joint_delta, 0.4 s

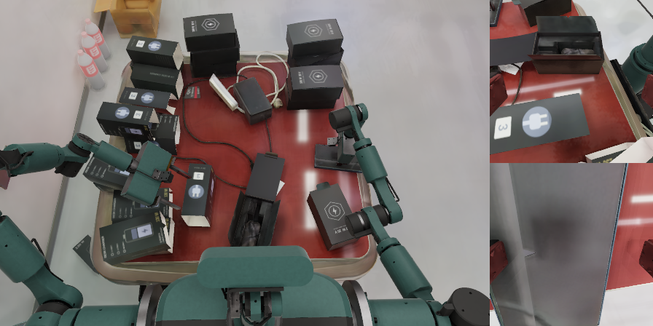R joints 163 -102 78 33 5 -96 114, 591 -329 30, 9 -1 -100, 99 -13 9, 85. L joints -60 67 90 -114 -32 -57 -40, 359 186 247, -20 -74 -64, -96 27 0, 86. Camera -38 11 1183, 46 0 -89, -2 -100 -1

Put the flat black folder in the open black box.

R499499509496514458500501 L500500500500500500500501
